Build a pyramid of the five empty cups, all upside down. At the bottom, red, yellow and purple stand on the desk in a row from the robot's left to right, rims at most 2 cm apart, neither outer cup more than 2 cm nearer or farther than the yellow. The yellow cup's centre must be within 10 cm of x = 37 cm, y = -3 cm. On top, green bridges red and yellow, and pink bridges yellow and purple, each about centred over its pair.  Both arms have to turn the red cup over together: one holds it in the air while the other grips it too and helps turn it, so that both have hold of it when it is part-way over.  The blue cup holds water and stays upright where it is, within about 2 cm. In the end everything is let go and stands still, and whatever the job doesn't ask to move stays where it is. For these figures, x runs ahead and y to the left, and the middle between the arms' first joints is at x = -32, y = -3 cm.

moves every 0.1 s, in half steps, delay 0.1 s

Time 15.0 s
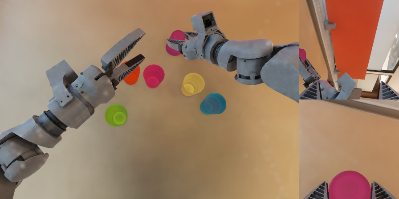C576 R529640350469570564589498545065e600567224 L500589306566508574500401511085e427574165

R502500502502500500507
hold
hold
hold
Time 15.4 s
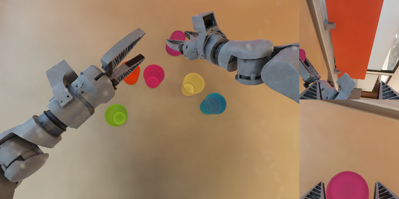C576 R530640350469570565589497545072e601567223 L500589306566508574500401511085e427574165

R503476487
R509452476
R527436441
R537434409
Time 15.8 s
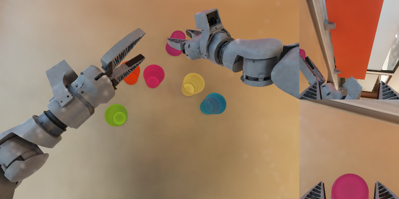C576 R531631346469569565589498545072e606566219 L500589306566508574500401511085e427574165

R541460379
R542484365e566502403
R542506357495500497510e563498389
R537522350493498497510
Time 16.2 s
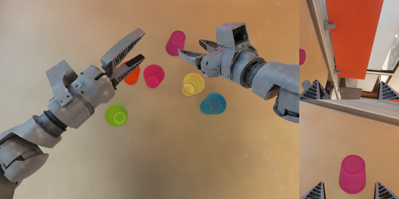C576 R539623323469569566589497545076e620564203 L500589306566508574500401511085e427574165

R535526358496498499517
R537528368498500498512
R528528394498500498512
R521524422498500498507e530470437
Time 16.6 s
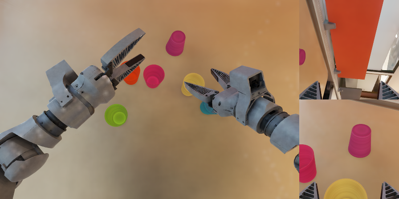C576 R545626299469570565589497545094e631559186 L500589306566508574500401511085e427574165

R513512463e511488465
R502510479
hold
R501496504
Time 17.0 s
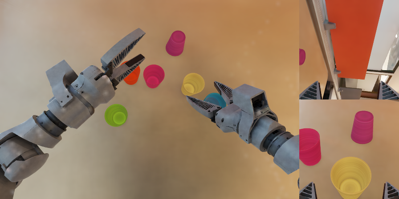C576 R546629293470571564589497545097e634556180 L500589306566508574500401511085e427574165

R501494506
R501494506
R500496502
hold
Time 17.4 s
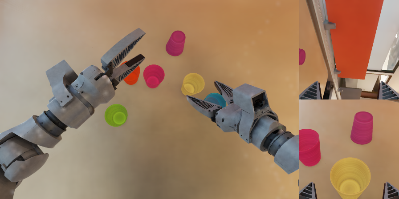C576 R546628294470570564589497545097e634556180 L500589306566508574500401511085e427574165

hold
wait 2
R493516514
R487530527
R481542538
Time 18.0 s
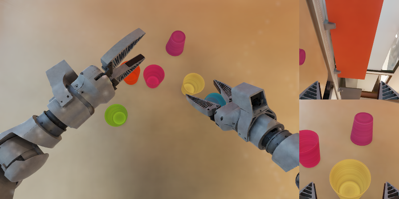C576 R545631296470570565589497545097e631559181 L500589306566508574500401511085e427574165

R479546547
R481536538
R487522527
R492512512498500500495
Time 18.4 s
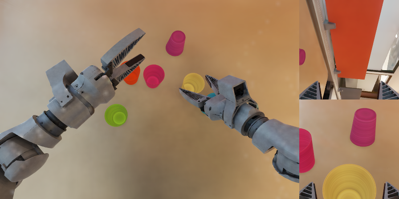C576 R542637303470570565589497545097e626565185 L500589306567508574500401511085e427574165

R496508503498500500495
R497506496498498500490
R497506495498498500490
R501506496500500500490
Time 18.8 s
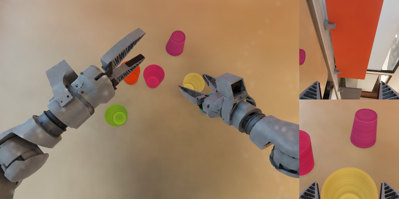C576 R541638304469570564589498545083e625565186 L500589306567508574500401511085e427574165

R502506498500500498490
R501506496500500498490
R501504496500500498490
R501504496498500500495
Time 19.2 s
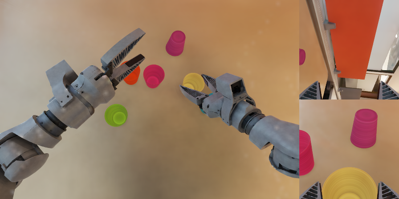C576 R542638304470570565589497545081e625565186 L500589306567508574500401511085e427574165

R499504496498500500495
R496476499495504513495
R492448502491508526505
R486412511486512544500
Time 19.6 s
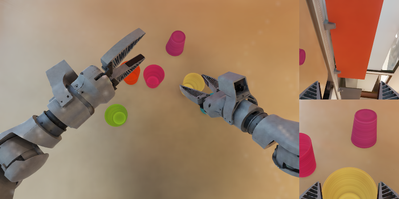C576 R541633305465569563590507542081e626564186 L500589306567508574500401511085e427574165

R478396511483514557500
R477400517481516559500e496504482
R475418517479518559500e480520484
R465434517478518562500
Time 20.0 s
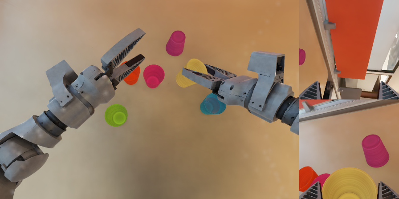C576 R536612308445559559583548529081e627564184 L500589306567508574500401511085e427574165

R467440527480518561500
R468446535482520561500
R465452540482520563500
R464454542482520563500
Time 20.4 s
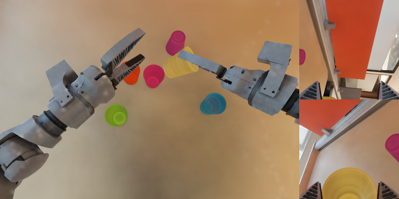C576 R529602313430540560556582511081e619570182 L500589306567508574500401511085e427574165

R461456541480520563500
R463458538482520561500
R464460536483518557500
R473468528486514544500 L500500500500500500495
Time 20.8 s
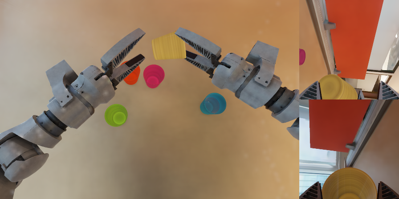C576 R522595319426518565518598493081e608577181 L500589306567508574500401511085e427574165

R482476522490510533500e446522497 L500500500500500500495
R493486514495506517500e467512499
R499490506499502506500
R505492505
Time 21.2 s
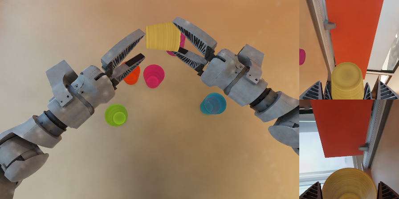C576 R519593321426511567504599488081e600580181 L500589306567508574500401511080e427574165

R505492505
R505494505
R505494505
R505496505
R503498504
hold
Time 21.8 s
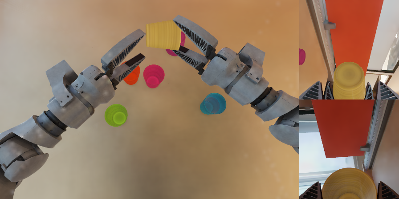C576 R519592322426510567504599489081e600580181 L500589306567508574500401511080e427574165

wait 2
L511502516
L522504530500498498500
L531506545
L535506550
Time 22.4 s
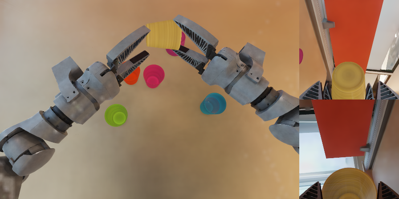C576 R519592322426510567504599489081e600580181 L505589310567508574499401511080e429575169

L525504542500498502495
L515502532500498502495
L506504517500498500490
L500504508500498500490
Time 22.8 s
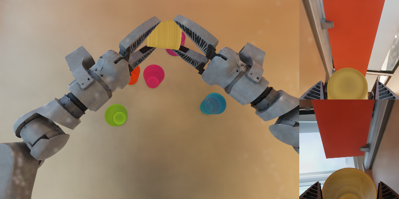C576 R519592322426510567504599489081e600580181 L509589316566507574499401511071e432577174

L498506502500498500490
L498504502500498500490
L498502502498498500490
L498502502498498500490
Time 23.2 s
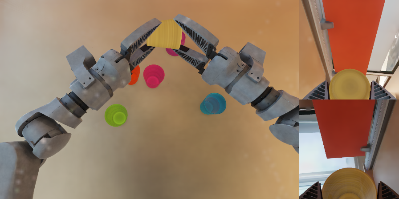C576 R519592322427510567503599489081e600580181 L509590317566508575499401511061e432577174

L498502500500500500495
L498502500500500500495
R500500498500500500519 L498500500500500500495
R500500498500500500519 L498500500500500500505
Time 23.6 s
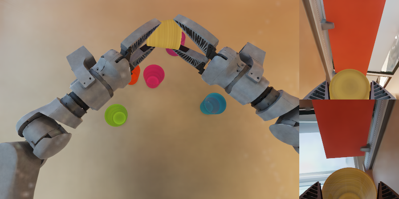C576 R519592322426510567504599489087e600580181 L509590317566508575499401511061e432577174

R500500500500500500513
hold
hold
hold
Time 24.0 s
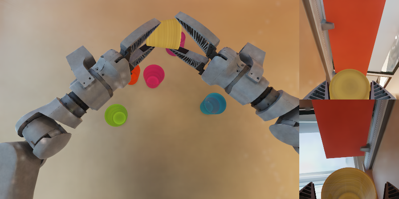C576 R519592322427510567504599489099e601580179 L509590317566508575499401511061e432577176

hold
R531498471499502504500 L500504522501502506500
R562496443500502508500 L501508545504506511500
R543516440497500527495 L505514546513514532500
R515532454495502546495 L508516537520520549500
R501532475494504542490 L507514533522524557500
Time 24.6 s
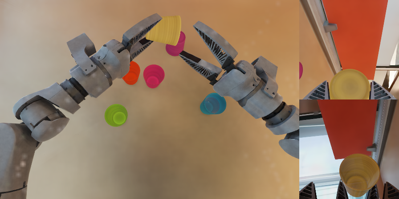C576 R529593314428497569485598489094e602579174 L510594324569516570519402503061e428573187

R495522487496502531491 L504516532522524557500
R493510495499500516494 L501516535522524557500
R493504497 L503514534521524555500
R493498497 L501512535523524554500
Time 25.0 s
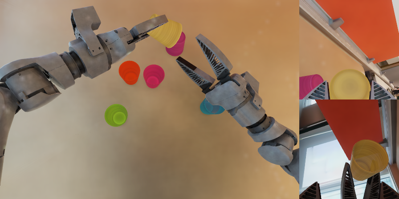C576 R529596313430489570472595488085e598580174 L512600329570535562555418484061e421565202

R493500495 L501512535523524554500
R493500495 L501512536523522554500
R493500495 L502510538523522554500
R495500497 L503508536522524557500
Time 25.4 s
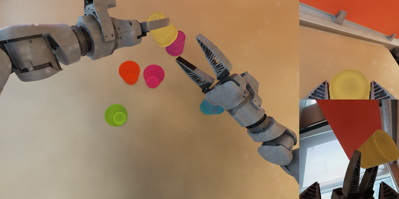C576 R529596312430488570472595488085e598580174 L513607334563553557577448463061e420555216

L501504536522524557500
L500512541523522554500e521456565
L502524540523522554500e528460560
L508566527516518540500
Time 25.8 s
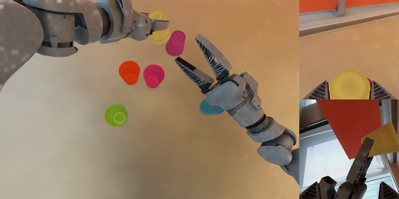C576 R528596312429488570472595487085e598580174 L512614340548567556582487445061e423548228

L505596524513512526500
L499614515507506513500
L503612505
L500582502
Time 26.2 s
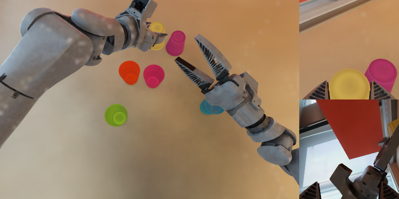C576 R528596312429488570472595487085e598580174 L512635344543570558580500440061e428548233

L504552497e519524494
L504522499e511516494
L509512494
L505504497
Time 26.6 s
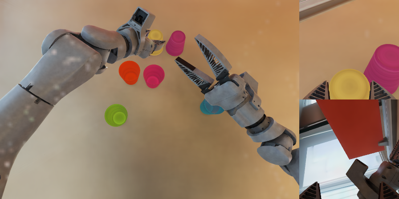C576 R528596312429488570472595487085e598580174 L512641344543570557580500440060e431551232

L504502497
hold
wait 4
L500500500500500500514
L500500500500500500513
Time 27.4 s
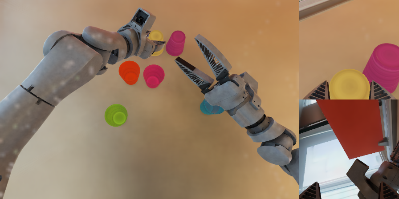C576 R528596312429488570472595487085e598580174 L512642343543570557580500440064e431551232

L500500500500500500509
hold
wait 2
L494480491
L486458482
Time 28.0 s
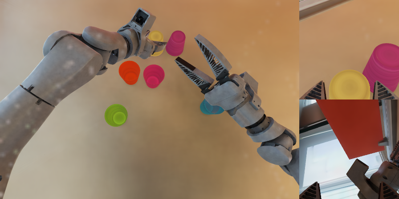C576 R528596312429488570472595487085e598580174 L513640343543569558580500440072e429550230

L463442457500502500500
L446434433498506500500
L425456411496512503500
L417478401498518502500
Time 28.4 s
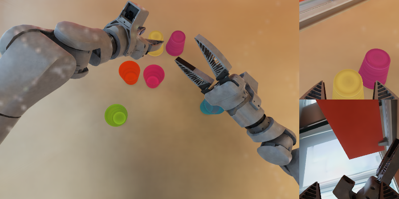C576 R528596312429488570472595487085e598580174 L505626333547568556577500436072e417547222

L411502394498520502510
L411510396498518502510
L417518401496516503517e441454418
L424524405496516501513e452456426
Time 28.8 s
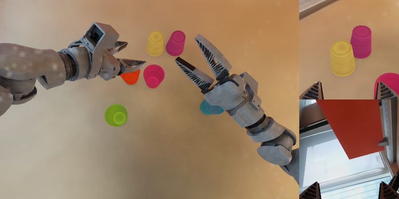C576 R528596312429488570472595487085e598580174 L489625313554569549567501426086e402538208

L442528424496514503512
L454524446498508502507
L475508477
L488506490
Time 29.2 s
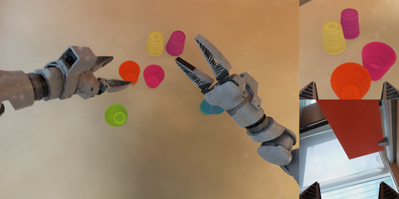C576 R528596312429488570472595487085e598580174 L480629302556570545562501421097e397532199

hold
hold
hold
L510514510
L524528518
